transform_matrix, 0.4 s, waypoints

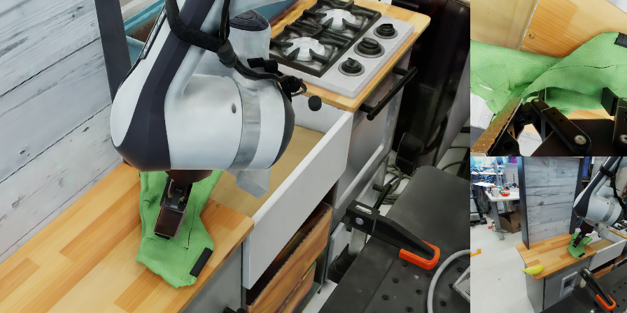R 618 -85 20, 25 14 -96, -51 86 -1, 68. Camera 189 331 665, 44 -60 -67, -80 -60 0
matrix: -0.825 -0.506 0.252 0.618 -0.487 0.863 0.136 -0.085 -0.286 -0.010 -0.958 0.020; gripper: 0.068

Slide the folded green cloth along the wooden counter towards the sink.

matrix: -0.824 -0.525 0.212 0.603 -0.507 0.851 0.135 -0.100 -0.251 0.003 -0.968 0.009
